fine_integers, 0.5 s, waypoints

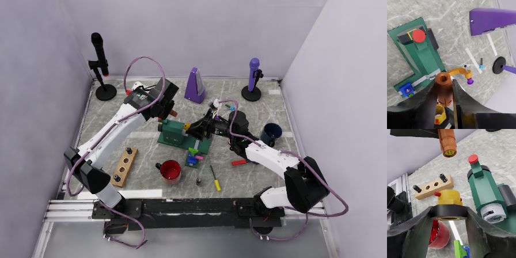R 276 -7 237, 34 94 -8, 85 -34 -40, 46. L 333 98 288, 64 10 -77, 69 -52 50, 22. Camera -165 17 978, 51 -4 -86, -2 -100 3
27567,-664,23708,-16412,-6980,-11210,4624,33299,9803,28753,23660,13807,9301,2192

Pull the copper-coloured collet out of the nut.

26538,-2207,22806,-16851,-6556,-11013,0,33835,10591,28667,23862,13246,9694,0
